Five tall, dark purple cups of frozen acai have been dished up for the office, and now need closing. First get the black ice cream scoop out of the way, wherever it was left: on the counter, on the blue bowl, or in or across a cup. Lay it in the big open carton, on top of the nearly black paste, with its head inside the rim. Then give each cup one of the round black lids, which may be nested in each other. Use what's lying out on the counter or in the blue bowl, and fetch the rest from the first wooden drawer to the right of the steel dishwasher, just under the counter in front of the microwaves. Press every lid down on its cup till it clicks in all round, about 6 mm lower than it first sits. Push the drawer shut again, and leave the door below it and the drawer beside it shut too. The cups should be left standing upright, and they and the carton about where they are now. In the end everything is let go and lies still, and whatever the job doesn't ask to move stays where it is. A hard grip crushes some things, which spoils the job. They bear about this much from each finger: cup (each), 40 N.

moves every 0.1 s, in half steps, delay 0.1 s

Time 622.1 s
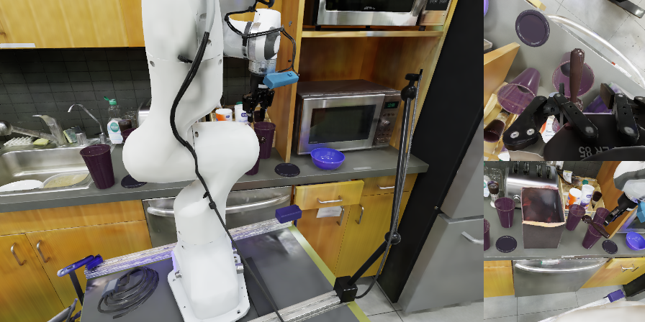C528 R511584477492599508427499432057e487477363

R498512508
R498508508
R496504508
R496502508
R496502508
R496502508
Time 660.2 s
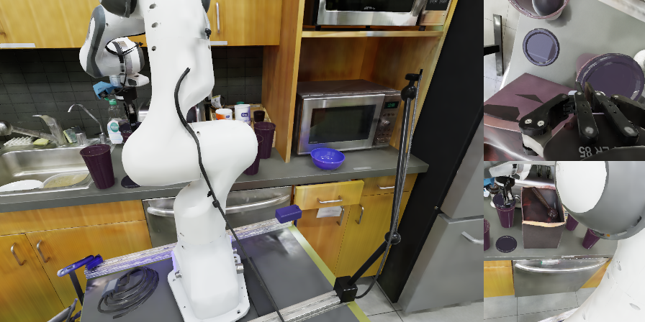C528 R391598490500600501451499587010e457488400

R504516498
R504510500
R502506502
hold
hold
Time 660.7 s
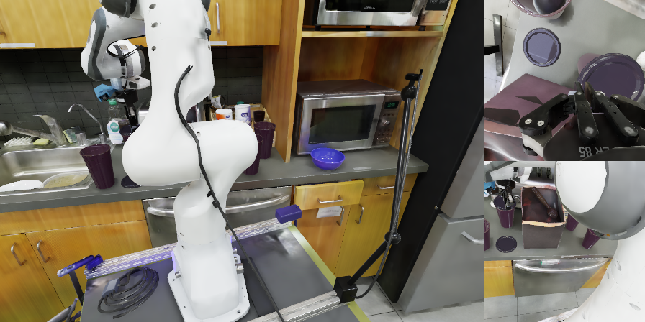C528 R392600490500600501451499587010e457488400

hold
R500514502498500500490
R502524500
R500530500
R498532502
R498528504
R500528502
R500520500
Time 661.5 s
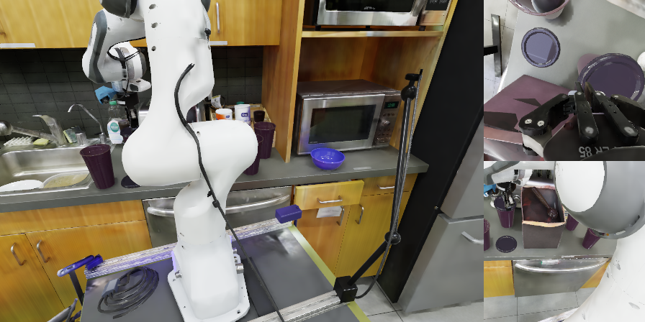C528 R392602490499600501451498587010e457488400

R500512500
R500502502498500498514
R498490504498500498510
R498478504498500498509
R498468504
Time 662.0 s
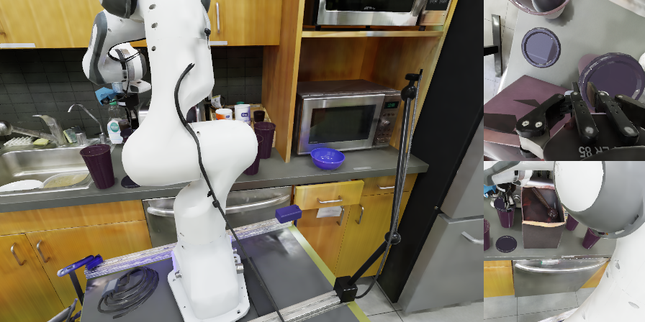C528 R392603490499600501451499587019e457489401

R493462516
R485462527
R470474549
R461488564
R459504566
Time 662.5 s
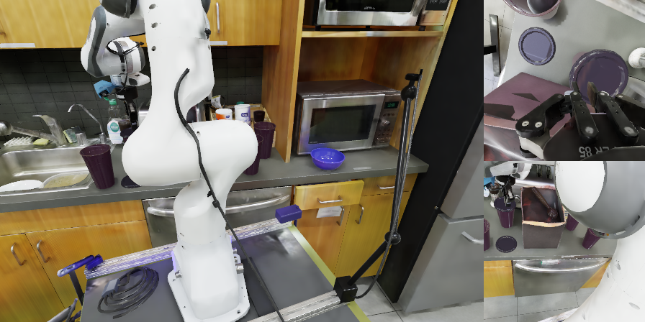C528 R391597494499600502451497587019e457489401

R466530550494500496500
R477546531494500496500
R485540517494500496500
R488536511496500496500
R488530511
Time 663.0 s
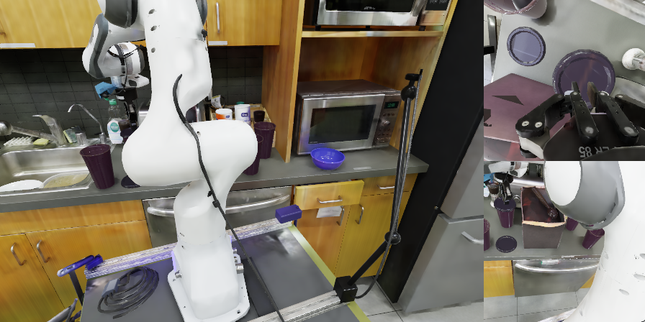C528 R388601499499600500451499587019e454494407

R488522511
R488522509
R490524508
R490528506498500498500
R492534506
R492538504
R492540504
R492540504
R492540504
R492540504
R492540504
R492540504
R492540504
R492540504
R492540504
R496514502
R500488500500500500500
R502466490
R503444480504500502500
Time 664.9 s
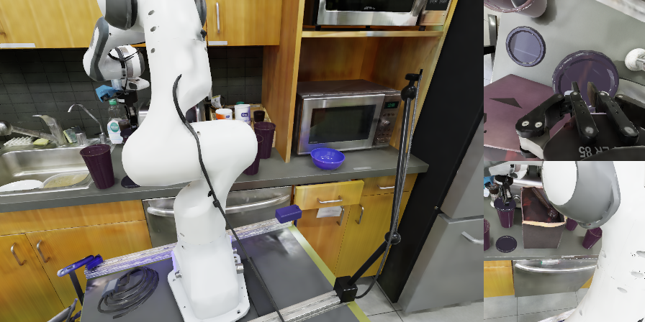C528 R388603499500600500451500587019e454494407

R508446450506500504500
R512460417508500504500
R513476399508500506500
R515500387508500508500
R516514383508500508500
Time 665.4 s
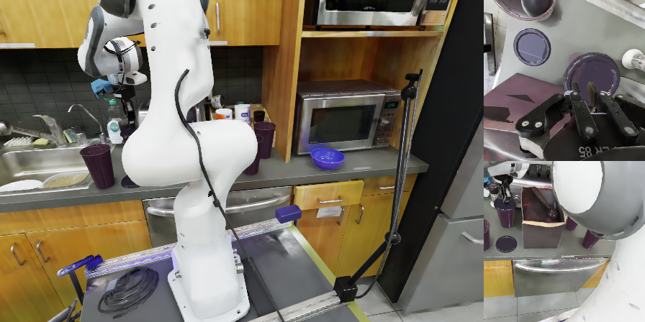C528 R389596492498600506451494587019e457488399

R519524387508502508500
R517532389508502510500
R513538393508502510500
R511540397508502510500
R509544401510502510505
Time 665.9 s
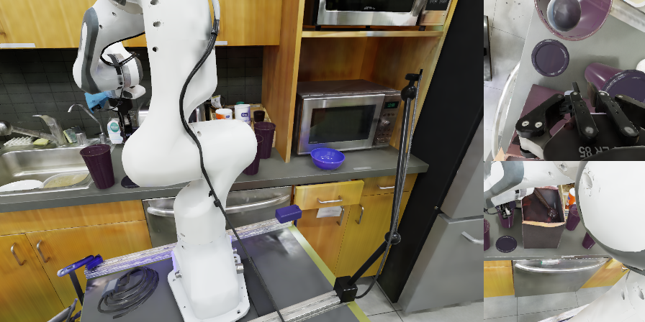C528 R391602475494599513451486586019e461481386

R509548405510502508505
R512550413510502508500
R522548417508500506500
R532544420508500504500
R538540424506500502500
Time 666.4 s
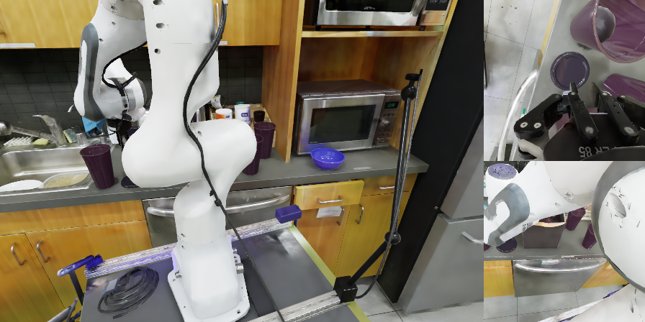C528 R393613459489598518452478585025e462479380

R535550444
R526556465
R519558485
R514558499
R508548506
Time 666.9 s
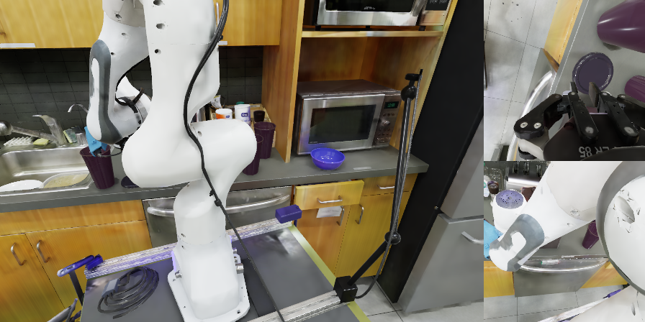C528 R399622450489597521452476584025e463479379

R501544512
R497538516
R493532518
R489530521
R485528521
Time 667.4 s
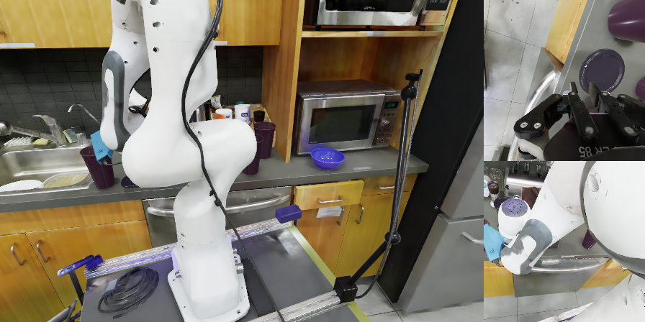C528 R402628450488597521452476585025e461481386

R485528521
R483528519
R483526519
R485520515
R485514515
